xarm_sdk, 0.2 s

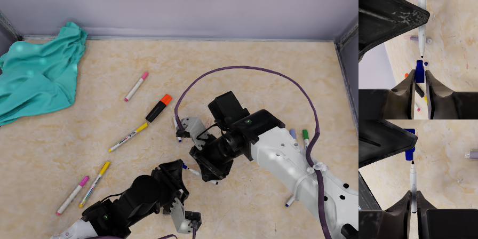R 266 -80 81, -18 53 -83, 81 -40 -43, 8. L 284 -12 84, 47 -71 -53, -51 26 -82, 13. Camera 163 -17 747, 36 1 -93, 1 -100 -1
right.set_servo_cartesian([266.1, -79.8, 80.6, -152.2, -21.1, 53.0])
right.set_gripper_position(82)
left.set_servo_cartesian([283.8, -12.1, 84.0, -122.8, -13.8, -137.4])
left.set_gripper_position(123)

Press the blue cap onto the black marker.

right.set_servo_cartesian([266.2, -79.7, 80.5, -152.3, -21.1, 53.0])
right.set_gripper_position(0)
left.set_servo_cartesian([286.2, -14.2, 78.1, -123.3, -13.7, -136.9])
left.set_gripper_position(0)
